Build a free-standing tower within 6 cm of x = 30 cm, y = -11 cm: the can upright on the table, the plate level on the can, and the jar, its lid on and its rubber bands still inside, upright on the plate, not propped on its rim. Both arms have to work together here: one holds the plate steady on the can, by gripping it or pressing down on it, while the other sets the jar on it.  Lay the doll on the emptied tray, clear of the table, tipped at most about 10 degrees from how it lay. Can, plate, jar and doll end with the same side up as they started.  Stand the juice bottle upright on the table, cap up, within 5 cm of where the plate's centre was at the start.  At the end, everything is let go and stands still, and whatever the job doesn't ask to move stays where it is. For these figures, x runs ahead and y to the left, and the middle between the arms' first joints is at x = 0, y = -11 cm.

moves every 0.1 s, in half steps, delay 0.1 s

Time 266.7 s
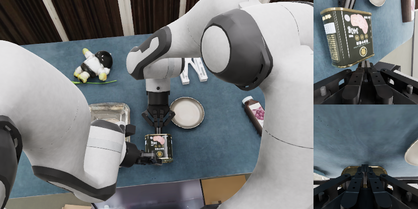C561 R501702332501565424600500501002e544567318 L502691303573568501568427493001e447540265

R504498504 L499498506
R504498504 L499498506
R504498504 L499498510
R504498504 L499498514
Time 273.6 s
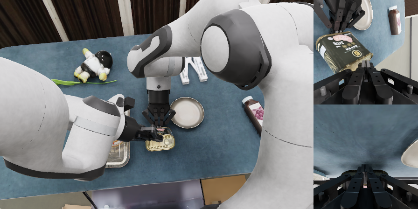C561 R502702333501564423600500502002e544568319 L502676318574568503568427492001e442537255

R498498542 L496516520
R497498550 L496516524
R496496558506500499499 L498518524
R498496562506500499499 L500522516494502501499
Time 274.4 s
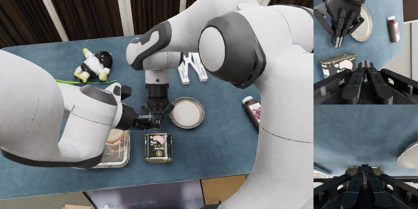C561 R501700339502563422600501502002e544571321 L500673327573568507568427492001e441537256

R500504558506502497499 L510540497490506501499
R501502554506502497499 L510540497490506501499
R499502552506502497499 L508540499490506501499
R501500550508502497499 L508542499490506499499
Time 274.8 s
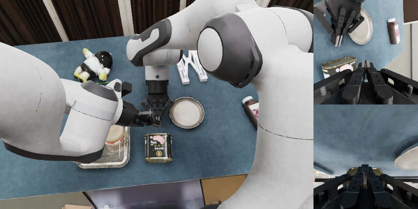C561 R500700343501562422600501503002e544573322 L500673331573568507568428492001e442538259

R501500548508502497499 L510542499490506499499
R502500546508502497499 L510542497490508499499
R502498544506502497499 L512544497490508499499
R502498544506502497499 L512544497490508499499
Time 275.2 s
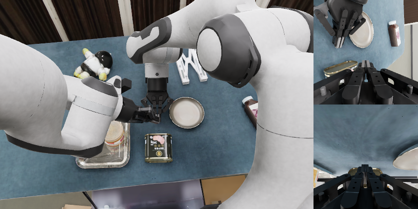C561 R500700345501563422600501503002e544574323 L500673334573568507569428492001e442538261

R502500544506502497499 L515544495490506499499
R500500544508502497499 L515544495490506499499
R500498544508502497499 L513538489490506499499
R500494544509502495499 L511530485490508499499
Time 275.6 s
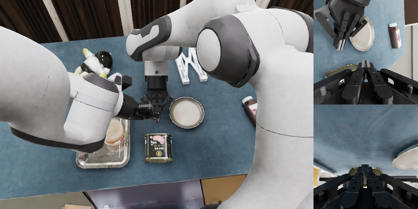C561 R500699347501562422600501503002e544575323 L500674337573568507569428492001e443539264

R500492542509502495499 L510522481490508499499
R500492540509502495499 L510516477490506499499
R501494536507502495499 L510510475490506497499
R503496534507502495499 L511510471490506497499
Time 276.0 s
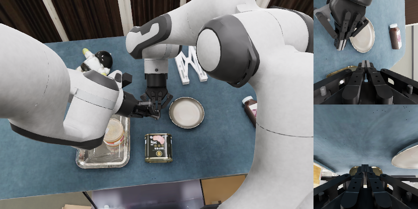C561 R500698348501562422600502503002e544575323 L499674338572569506569428493001e443539264

R503496534509502495499 L509506471492506497499
R503496534509502495499 L507500469492506497499
R501496534509502495499 L507496467492506495499
R501496534509502495499 L509498467492506495499
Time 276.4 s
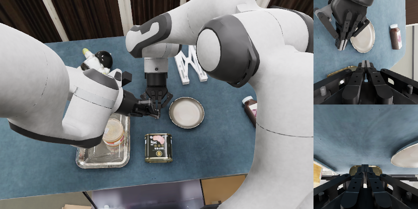C561 R500697348501562422600501503002e544575323 L499673339572570506570429493001e442539264

R501496532509502495499 L509502465492508495499
R501498532509502495499 L510508463492508495499
R501498530509502495499 L512510461492508495499
R501498526506504497499 L512512461492506495499
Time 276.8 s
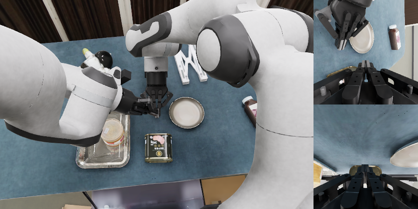C561 R500697350502563422600501503002e544575323 L499671340572569506570429493001e442539263

R500500518504502496499 L512512461492506495499
R501502510 L507514465494506497499
R500504504 L505512472496504500499
R498504500 L504508482
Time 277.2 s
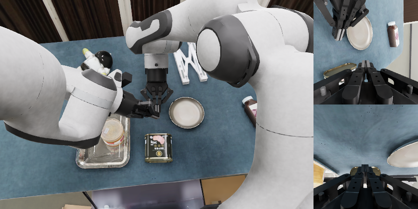C561 R500696353502565424600499502002e544575324 L500672336573568503568427494001e442539263

R498504498 L503504492
L504502498
L504500500
hold
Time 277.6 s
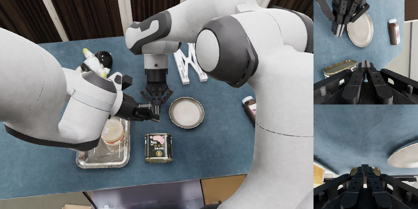C561 R500696353502565424600499502002e544575324 L500673334573568502568427494001e442539263

hold
hold
L500500504
L500500504
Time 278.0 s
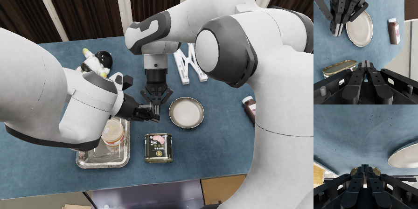C561 R500697353502565424600499502002e544575324 L500673334573568501568427493001e442539263

L500500504
L500500504
L500500504
L499504486
L499508468
L500516440500498498499
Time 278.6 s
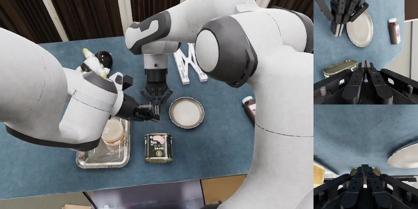C561 R500697353502565424600499502002e544575324 L500673334573568501568427493001e442539263

L500520416502496498499
L498516419
R501504486496500502499 L496512411502494498499
R503506472494500501499 L496508411502494498499
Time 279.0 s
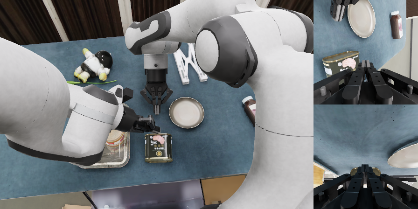C561 R500697353502565424600499502002e544576324 L500678323573568502568427493001e442538260

R504510460490500501499 L497510407504494498499
R506516438484502502499 L497516403504494498499
R506520420480502502499 L497522403504494498499
R501518424482502504499 L498518421504496498499
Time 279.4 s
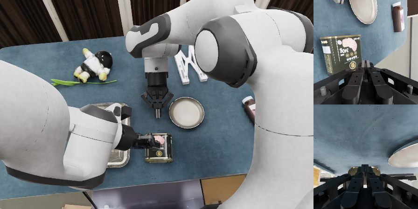C561 R501698348504561421600498503002e544576324 L500680311574567504567426494001e442537255

R497514431483504506499 L498524440
R492508441485504507499 L498528456502496498499
R488502453489506509499 L502532474502494498499
R488500459493506509499 L506540484
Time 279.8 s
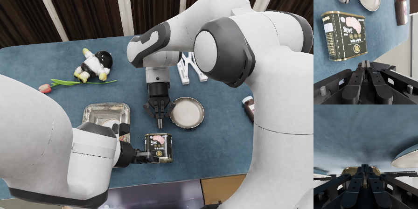C561 R503701339506555417600496504002e543577325 L499685302574567506568427493001e443537254

R485500464495506510499 L509544493
R485500466497506510499 L510550499
R485500472499506510499 L513542507
R486500477499506510499 L514534517496498496499
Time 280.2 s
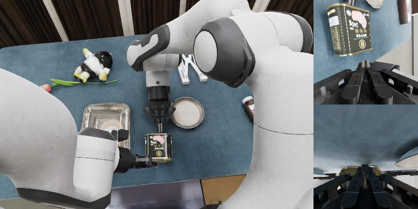C561 R503702336506553415600496504002e543577325 L498689299573568507569428492001e444538258

R486500475499506510499 L515524528496498496499
R487500473499506510499 L513518531497496494499
R487500469499506510499 L511516531499496494499
R485500466499506510499 L507514529498496496499
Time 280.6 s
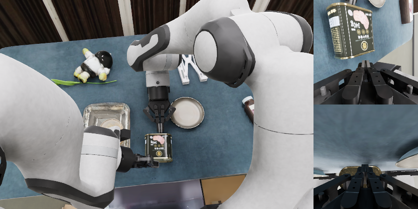C561 R503702336506553415600496504002e543577325 L499690301573568507568428492001e446539261

R485500464499506510499 L505512527496498496499
R486500462499506510499 L506510525496498496499
R487500465501506508499 L504508522
R487500467501506508499 L504506518496498496499
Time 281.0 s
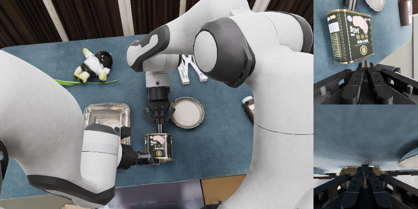C561 R503702335505553415600496504002e543577325 L499690303573568507568427492001e446539262

R489500469501506508499 L504504517494498495499
R489500469499506508499 L504500517494498495499
R489500471499506508499 L504496518494498495499
R489500471499506508499 L504492518494496495499
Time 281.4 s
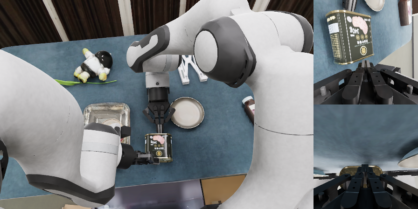C561 R503702335505553415600496504002e543576324 L499689303573568507568427491001e446539262

R491500473499504508499 L504488520496496496499
R492500475499504508499 L504484522496496496499
R496500478499502506499 L504480524496496496499
R500500500500500500499 L500500500500500500499
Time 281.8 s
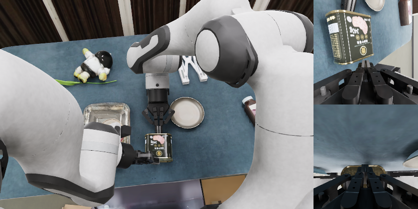C561 R502702333503553416600498503002e544576324 L499689303573568506568427492001e446539262

L500500500
hold
hold
hold
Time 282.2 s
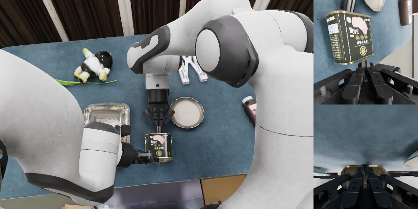C561 R501702333503554416600498502002e544575324 L499689304573568506568427491001e446539262

L502506500
L504512500
L506514505
L505514509
L505514513
L504512518
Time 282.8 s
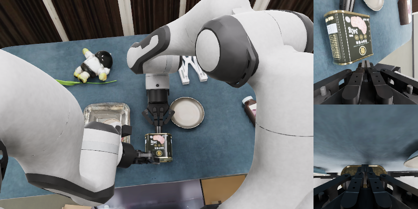C561 R501702333503554416600498502002e544575324 L500689304573568506568427491001e446539262

L504510520
L504506522
L504502522
L504498522
L502494522
L502492522
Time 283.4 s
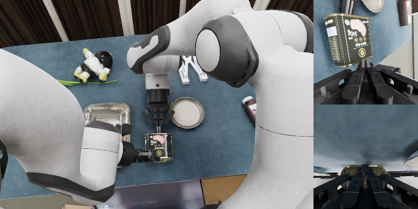C561 R501702333503554416600498502002e544575324 L500689305573568507568428490001e446539262

L502492518
L502492516
L501494514
L501494514
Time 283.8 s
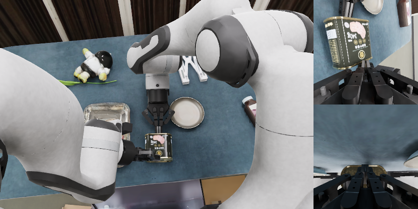C561 R501702333503554416600498502002e544575324 L500688306573568507568428490001e446539262

L501494514
L501494514
L501494512
L501496508
hold
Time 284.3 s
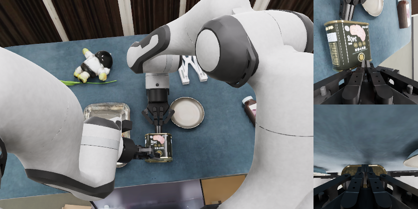C561 R501702333503554416600498502002e544575324 L500688307573568507568427492001e445539262

hold
hold
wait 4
R504494502502506498499 L496498498502504500499
R506486505502512498499 L494496497506510503499
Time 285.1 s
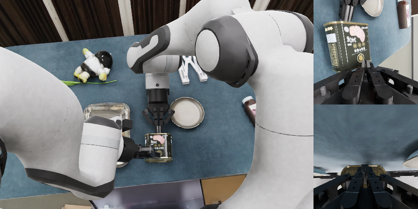C561 R502702333503553415600498502002e544576324 L500688307573568506568427492001e445539262

R513474507506524497499 L490490499516518506499
R519460512508536497499 L486486501522524506499
R525444514511548495499 L484478502529532507499
R527434509515554495499 L480476500535536507499
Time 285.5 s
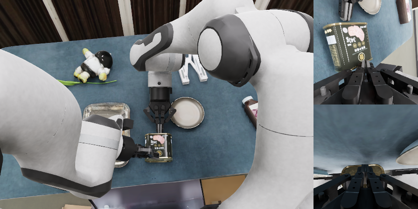C561 R503701335498554416600494494002e546574323 L499687307572570503569430482001e445538260

R530432499517558494499 L476476498537538508499
R531436487517558494499 L475480494539540508499
R533444473517558492499 L473484487537542508499
R534454463517558492499 L471488485537542508499
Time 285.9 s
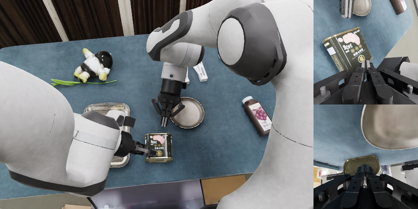C561 R507693339480558421595491469002e552565317 L497684309569573502567439458001e443537256

R537466451517558492499 L471494485537542508499
R540474442517558490499 L471500485537542508499
R542480436517560490499 L471506485537542510499
R545482432517560490499 L471510485537544510499
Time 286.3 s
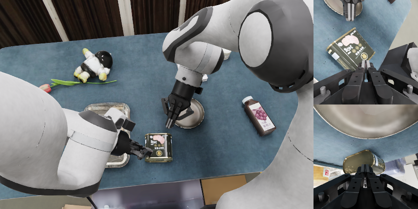C561 R511690335463563432583490445002e556555307 L493684309565576502558452435001e442537253

R549484432519560488499 L471514485537544510499
R551484433519558488499 L471516485535544509499
R553484435519558486499 L471518485535544509499
R553484435519558486499 L473522483535544509499
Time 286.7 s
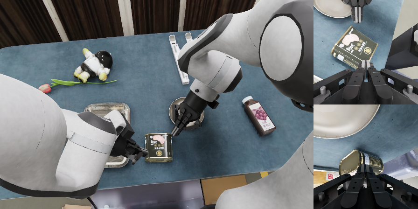C561 R516690327450568447565489424002e558547295 L489685309561579503545469416001e442537252

R551488435519558486499 L473524483535544509499
R549494434519556488499 L473526485533542509499
R540502436521556488499 L475528486533542507499
R534510437521554486499 L477530488533540507499
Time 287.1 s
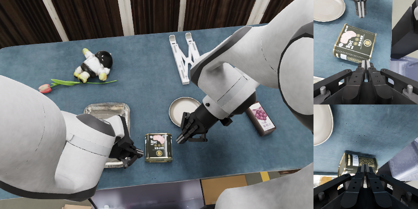C561 R520690320441573466541490409002e557541282 L485687308558582504525487404001e442537252

R524518436520552484499 L481532486531538507499
R516524435518548484499 L485536487527534509499
R515516449515532485499 L491532485516522506499
R516516457513526485499 L495540485510516505499
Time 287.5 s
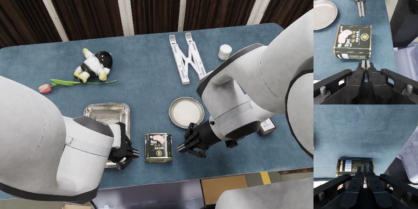C561 R520693313437577486515494401002e555538274 L482688308556583508507505400001e442537253

R517514469513526485499 L495544487506510503499
R516518475511520487499 L499552488502508502499
R519522474509510489499 L503554490
R518524476507506491499 L506554497
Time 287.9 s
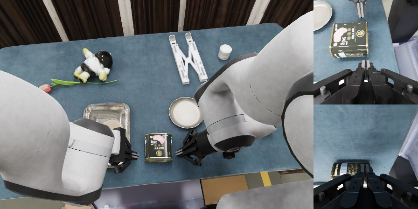C561 R518695311438579496503497400002e553538273 L481692307555583508501509400001e443538256

R520524478505504490499 L510548501
R520528478503502490499 L510546503
R518532478503502490499 L510544501
R516534479503500490499 L508544501
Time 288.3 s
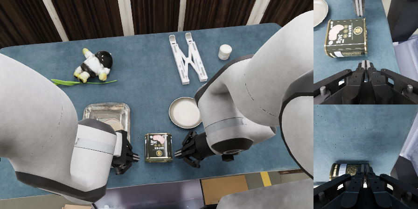C561 R518696310438579498502499400002e553538274 L482694307555583507500509400001e445539261

R516536481501500492499 L506544501
R515530485501500492499 L506538501
R517526488501502492499 L504534500
R519522488501502490499 L504530500
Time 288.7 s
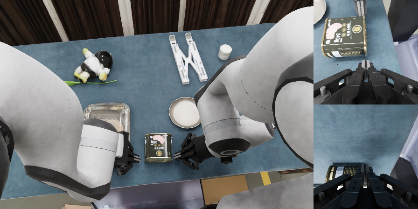C561 R517698309438579498503499400002e552539277 L483697307555583507500508400001e446540265

R521518488503502490499 L502526500
R521516488503502490499 L502524500
R521516488503502490499 L502524500
R517514486501500492499 L500524500
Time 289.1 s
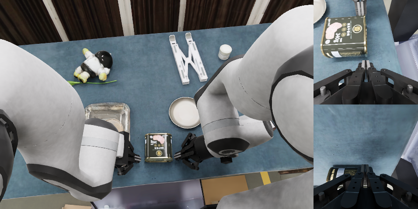C561 R518699310440580499502500400002e552540279 L483698307555583508501509400001e446540267

R511510485 L500522498
R507504489 L498516498
R505500492 L498508500
R502498498
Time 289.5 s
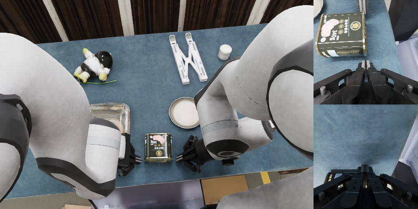C561 R520701308442581498502499400002e552540280 L483701306555584507500508400001e447542270

L498494502
R500496502 L498492502
R500496502 L500492500
R500496502 L500492500
R500496502 L500492500
R500496502 L500492500
R500496502 L500492500
R500496502 L500492500
R500496502 L500492500
R495496506 L504494504
R491498509 L507496507
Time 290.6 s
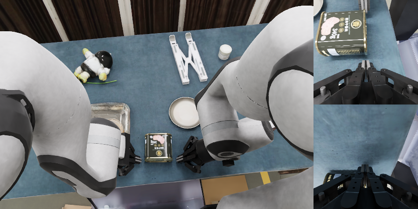C561 R520701308442581498502499400002e552540280 L483701307555584507501508400001e447542271

R487498511 L511498507
R485498515 L515498508
R483498512 L518500504
R483500512 L520502500
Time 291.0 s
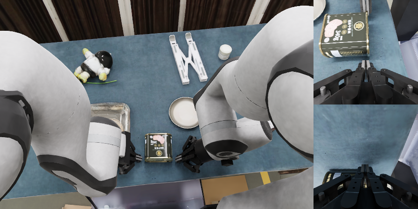C561 R518701308442581498503500400002e551540280 L484700309555583508501509400001e447542271

R485500511 L520502498
R487498509 L520502496
R491496509 L517498496
R495492512 L515496495
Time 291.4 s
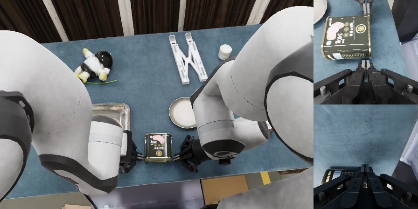C561 R517701308442581498503500400002e551540280 L485700309555583508500509400001e448542271

R495488512 L512490497
R495482514 L512486499
R494478516 L512482499
R494474516 L512480499
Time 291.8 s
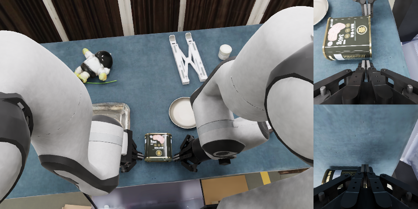C561 R517700309442581499502500400002e551540279 L485699310555583509501510400001e447541270

R494472516 L512478497
R495472512 L513478495
R495472510 L513478495
R495472508 L513478493
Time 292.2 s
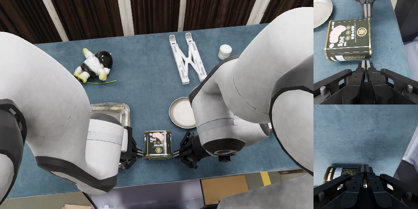C561 R517698311442581500502501400002e551539276 L485697312554583509502510401001e447541268

R496476504 L513482489
R496480500 L513486487
R494484497 L512490483
R494488495 L512494481
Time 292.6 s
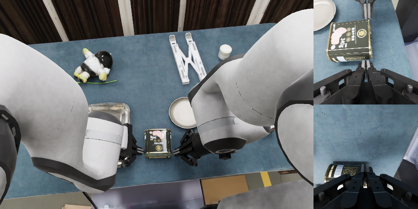C561 R517697313442582500501502400002e551538273 L485695313554583510502510401001e446540266

R495490493 L510496481
R497490494 L510496479
R497490494 L510496481
R494492495 L510496483
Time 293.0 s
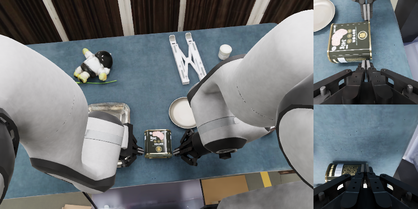C561 R517696312443582499502500400002e551538272 L486695313554584509501510400001e446540266

R494492497 L507498489
R494496499 L507498493
R494498501 L504500498
R494500501 L504500500
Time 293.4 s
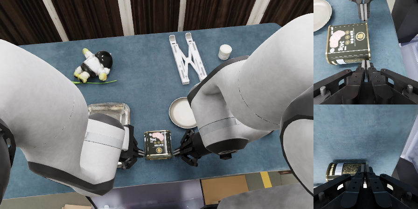C561 R517695312442582499502500400002e551538270 L486695311554584507501508400001e446540264

R496500504 L504500502
R496500504 L504500502
R496500504 L504500502
R496500504 L504500502
R496500504 L504500502
R496500504 L504500502
R496500504 L504500502
R496500504 L504500502
R505500507 L496500500
R513500511 L490502499
R517508514 L486510501
R521518516 L480520502
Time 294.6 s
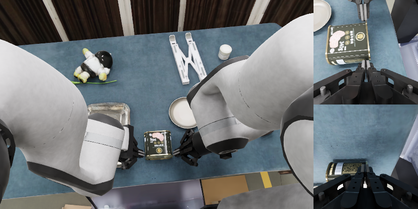C561 R517695312442582498503499400002e551538270 L486695310555584507500508400001e446540264

R521528516 L479528506
R521536516 L479538508
R519544512 L479544508
R519550510 L479550506
